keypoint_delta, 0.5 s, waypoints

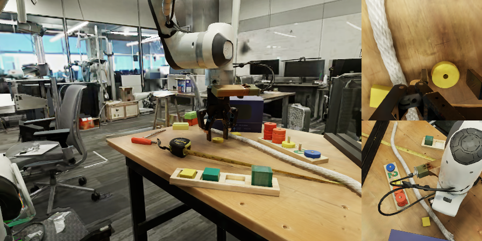R 116 217 730, 0 100 -1, -95 0 -32, 52. Camera 233, 0 21 98, 100 2 0

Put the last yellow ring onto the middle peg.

R501503502462500487539500513
